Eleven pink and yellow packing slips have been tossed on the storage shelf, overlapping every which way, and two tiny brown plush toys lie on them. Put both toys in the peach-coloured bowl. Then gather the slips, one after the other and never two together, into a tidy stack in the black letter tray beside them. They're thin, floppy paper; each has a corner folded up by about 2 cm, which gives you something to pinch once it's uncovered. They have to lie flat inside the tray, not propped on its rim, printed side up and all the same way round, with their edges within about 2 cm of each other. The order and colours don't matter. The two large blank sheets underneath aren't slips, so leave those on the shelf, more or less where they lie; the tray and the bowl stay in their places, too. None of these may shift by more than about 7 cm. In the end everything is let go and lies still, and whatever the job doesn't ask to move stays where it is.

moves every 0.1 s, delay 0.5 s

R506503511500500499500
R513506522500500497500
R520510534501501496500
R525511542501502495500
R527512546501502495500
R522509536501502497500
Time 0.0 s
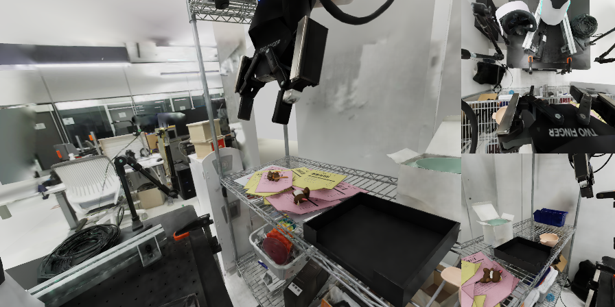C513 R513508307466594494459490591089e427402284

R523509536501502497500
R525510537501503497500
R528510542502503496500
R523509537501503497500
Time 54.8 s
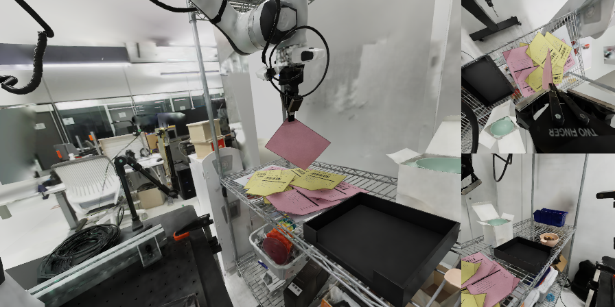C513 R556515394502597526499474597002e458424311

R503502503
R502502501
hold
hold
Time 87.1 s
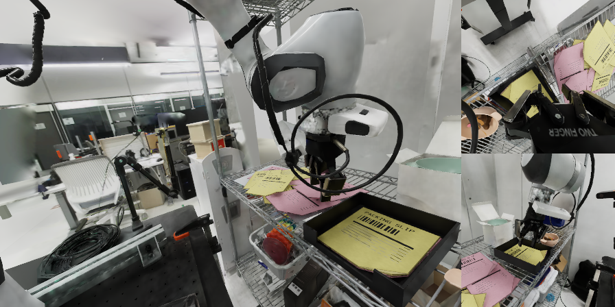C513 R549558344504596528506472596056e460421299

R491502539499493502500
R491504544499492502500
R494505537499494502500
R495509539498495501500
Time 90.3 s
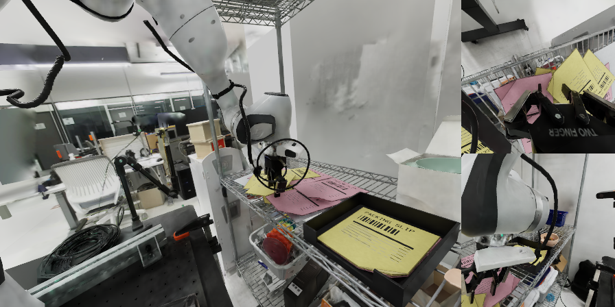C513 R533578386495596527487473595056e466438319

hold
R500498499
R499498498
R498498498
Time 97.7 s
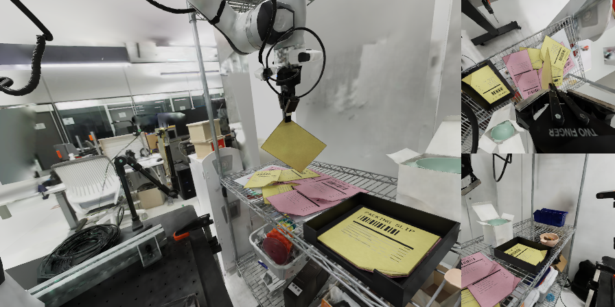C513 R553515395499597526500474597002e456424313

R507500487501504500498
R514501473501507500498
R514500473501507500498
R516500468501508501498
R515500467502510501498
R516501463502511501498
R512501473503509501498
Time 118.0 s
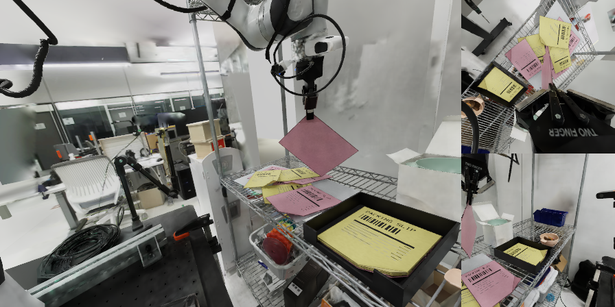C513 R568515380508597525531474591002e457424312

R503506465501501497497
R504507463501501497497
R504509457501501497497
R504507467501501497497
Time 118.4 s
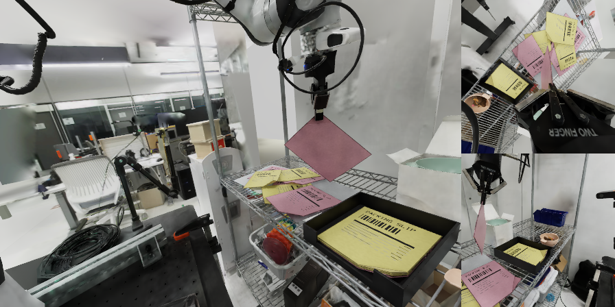C513 R570516367508597524531475592002e457422308

R503509466502501497497
R502512466502501498497
R501516461502501498497
R502513470502501498497
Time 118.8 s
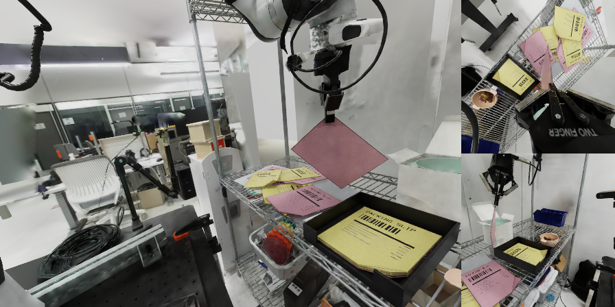C513 R571518357509597523531476592002e457420304

R500518470502501498497
R498521470502501498497
R497526467502501497497
R498520474502501497497
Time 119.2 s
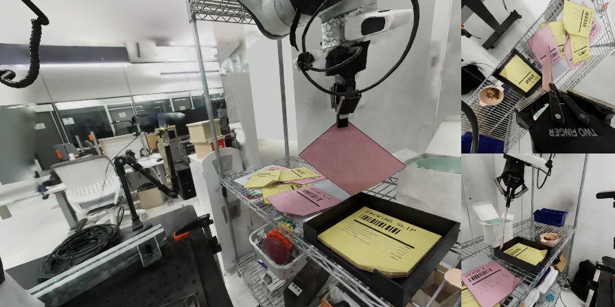C513 R572521346509597522531476592002e457419301

R496522473502502497497
R495524473502502498497
R493529469502501498497
R496522476502501498497
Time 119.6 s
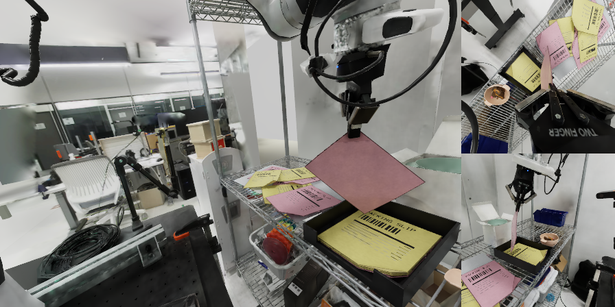C513 R571528336509597522531476592002e457419299

R496526476502501497497
R496529477501502497497
R494536475501502497497
R497529480501502497497
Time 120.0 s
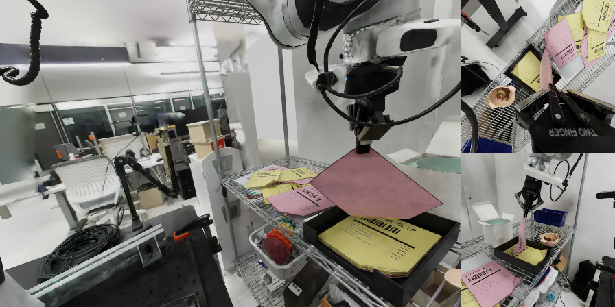C513 R569535327509597523531476592002e458419297

R498533481501502497497
R500536481501501497497
R499542479501501497497
R500547478501502498497
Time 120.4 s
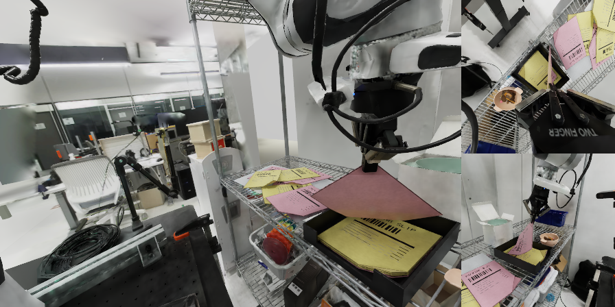C513 R566543320509597523531475592002e459419295

R500549479500502498497
R502544482500502497497
R504539487500502497497
R505534490500502497497
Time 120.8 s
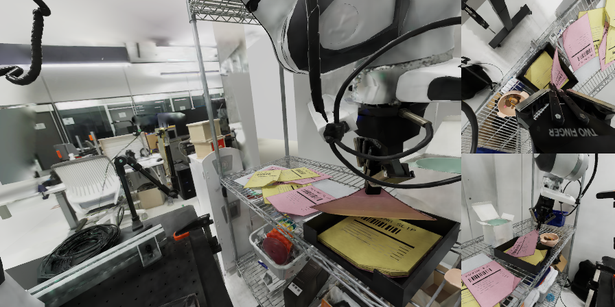C513 R564550316509597524530474592002e462421294

R506529491500502497497
R507523492500502497497
R508520493500502497497
R509517494500502497497
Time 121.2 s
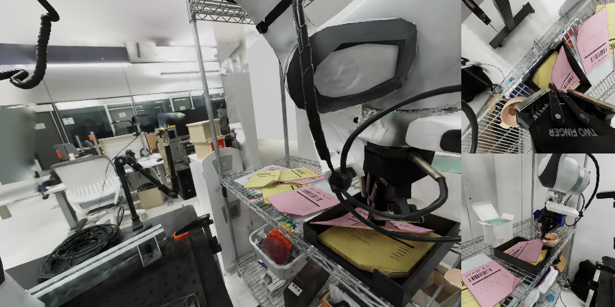C513 R562563311509597524530474592002e466425293

R509516495500502497497
R510516495500502497497
R510515495500502497497
R511515495500502497497
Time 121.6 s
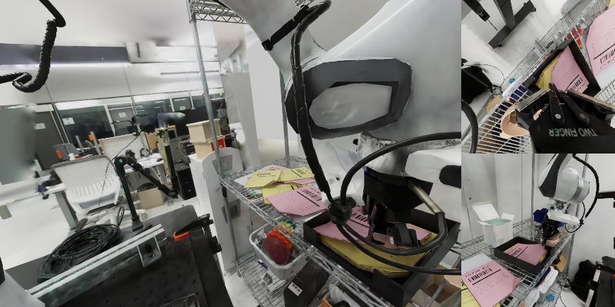C513 R561570309509597524530475592002e469428292

R511515494500502497497
R511512495500502497497
R511510495500502497497
R512508496500502497497
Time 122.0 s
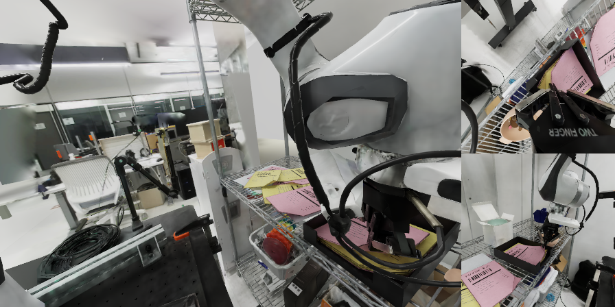C513 R561573309509597524530474592002e471430292

R512506496500503497497
R511506496500503497497
R511506495500503497497
R509506496
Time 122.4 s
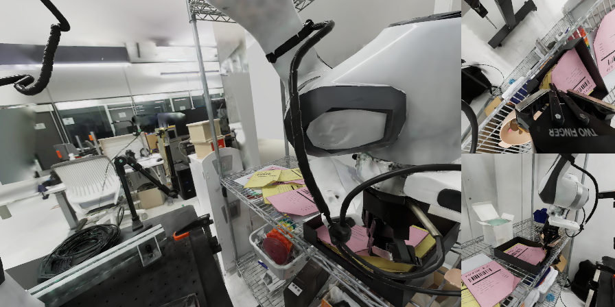C513 R561575309509597524530474592002e472431292

R506505497
R503503499
hold
hold
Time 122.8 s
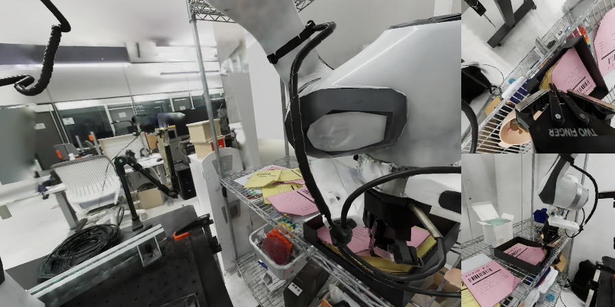C513 R562575308510596524531474591002e472432292

R499498500
R499498500
R499498500
R499498500
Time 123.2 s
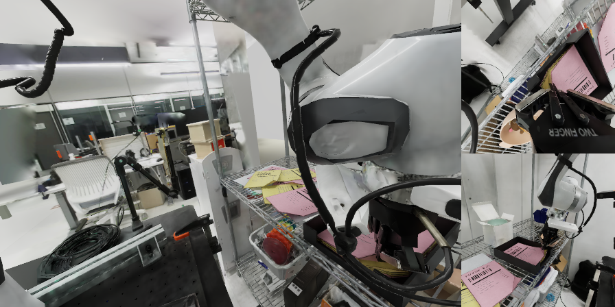C513 R564577308512596524532474591002e473433292

R499498500
R499498500
R499498500
R499498500
R499498500
R499498500
R499498500
R498499500
R498499500
R498500500
R497500500500499501540
R497500500500499501540
R497500500500500501540
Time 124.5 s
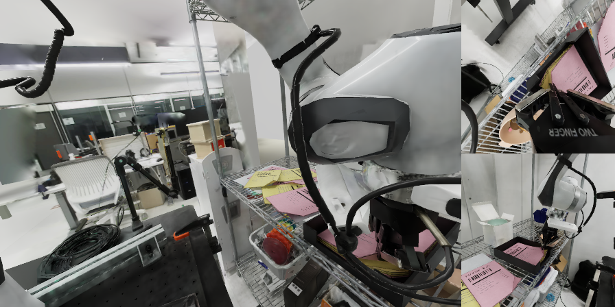C513 R564576308512596524532473591002e473433292

R497500500500500501532
R497500499500500501523
R498499499500500501514
R498499499500500501505
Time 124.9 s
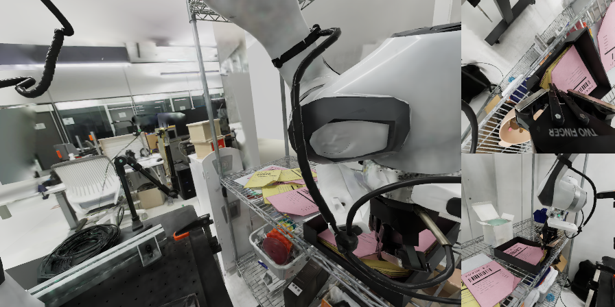C513 R564576308512596524531473591013e473433292

R499499499
R499483498
R500468498
R495451505500502500500
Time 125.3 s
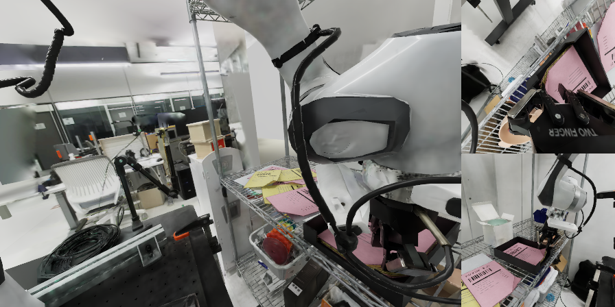C513 R564576308512596524531473591045e473433292

R490440513499505501500
R480452527499506501511
R473469536499506501511
R468485541499506501510
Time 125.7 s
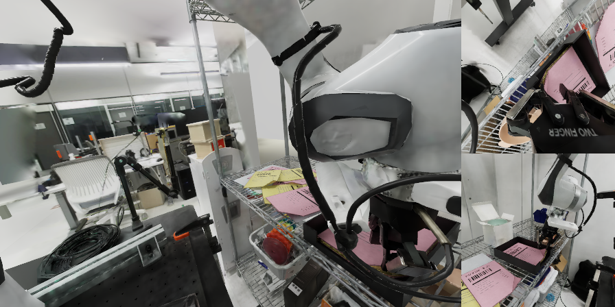C513 R564574308511596525531473591045e471431292

R475497529498505501500
R479501527498505500500
R482501528498505499500
R481500533498506499500
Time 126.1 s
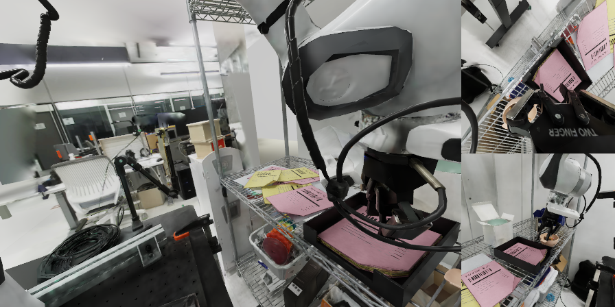C513 R560558316511596526535472589055e463422293

R486499528498505498500
R484500531498506498500
R483500533499506498500
R481501537499506499500
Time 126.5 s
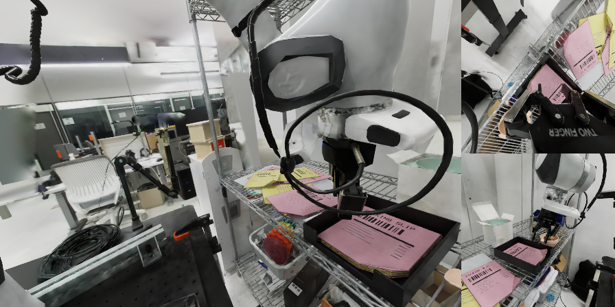C513 R551558325510596526538473588056e458419297

R486501530499505498500
R486503531499505498500
R486506533499505498500
R484509538500505498500
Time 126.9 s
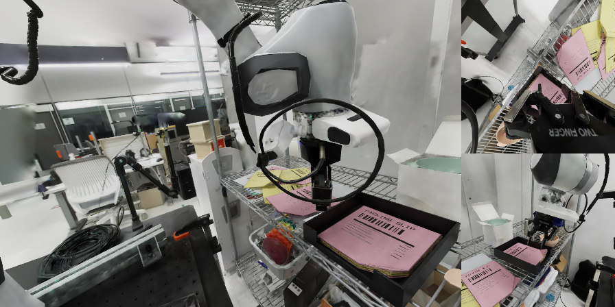C513 R546558333510596525541473587056e456418300

R489508531500504498500
R495519527500504498500
R502531523499504498500
R506536519499504497500
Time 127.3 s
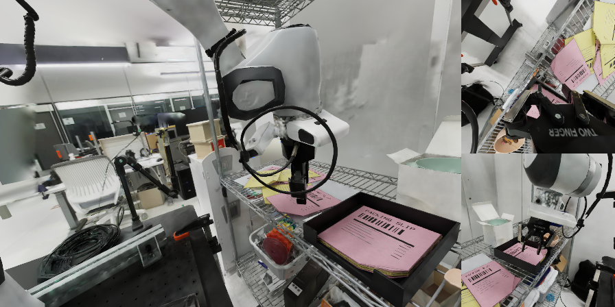C513 R540559343510597524544474586056e453417304

R511541518500503497500
R514540518500503497500
R517536517501502498500
R518528513501502498500
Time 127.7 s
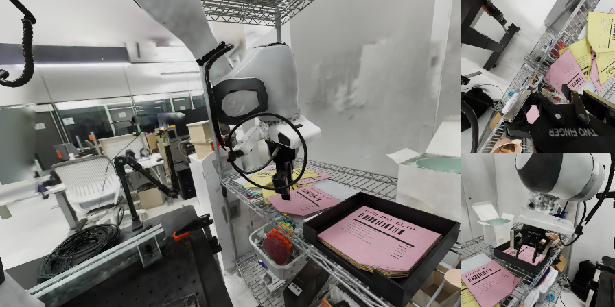C513 R534563351510597524545475585056e453419308

R518524512501502498500
R518521511501502497500
R516519511502502497500
R515519511502501497500
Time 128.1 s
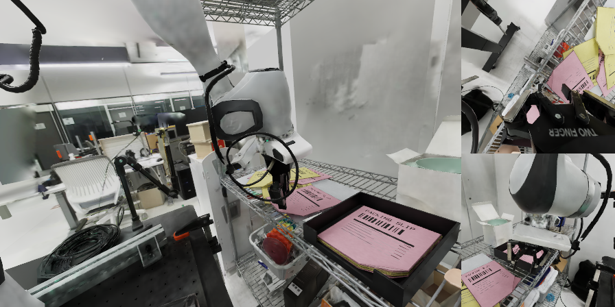C513 R533571354510597522546476585056e457423311

R514518510501501497500
R514516508
R514515508
R513516509
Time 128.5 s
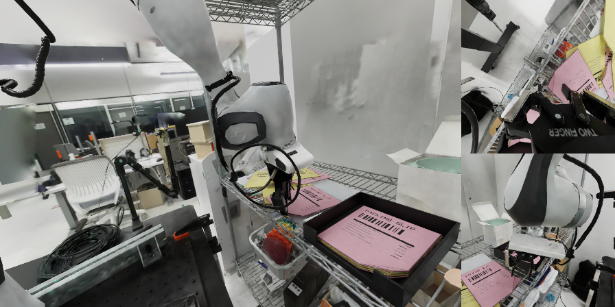C513 R534576355510597522547476585056e460427313

R512514509
R512513509
R512510508
R512509507
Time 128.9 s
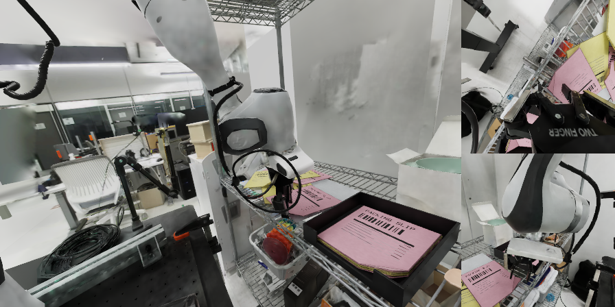C513 R535579355510597522547476585056e462429313

R511508507
R511507506
R509507505
R507506504
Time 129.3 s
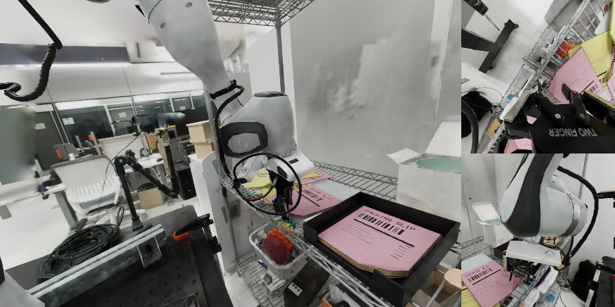C513 R535580356510597522547476585056e463431314

R504504502
R502501501
hold
R499497500
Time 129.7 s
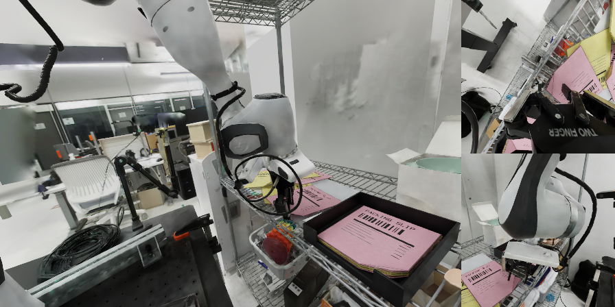C513 R537581357512597523547474584056e464432315

R498497499
R498498499
R498498499
R498498499
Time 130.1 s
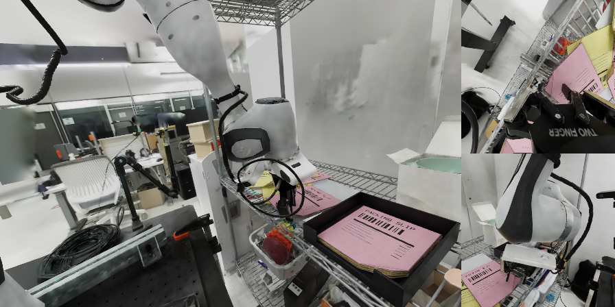C513 R539583358513596523547474584056e465434315

R498498499
R498498499
R498498499
R498498499
R498498499
R498498499
R497498499
R497499499
R498500499
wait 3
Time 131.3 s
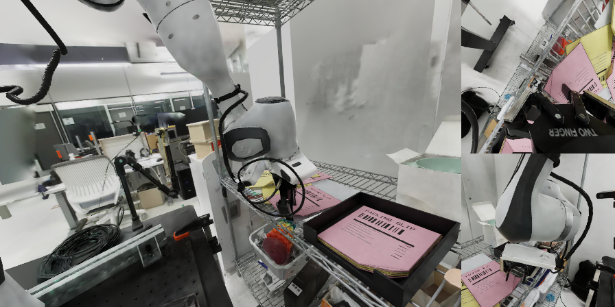C513 R539582358513596523547473584056e465434315

hold
R500500500501500501460
R500500500501500501460
R500500500500500501460
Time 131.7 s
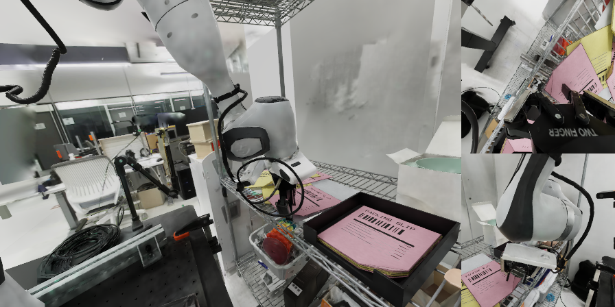C513 R538582358513596523547474584056e464433315

R500499500500500500460
R499499501500500500465
R500499501500500500474
R499499501500500500484
R499500501500500500493
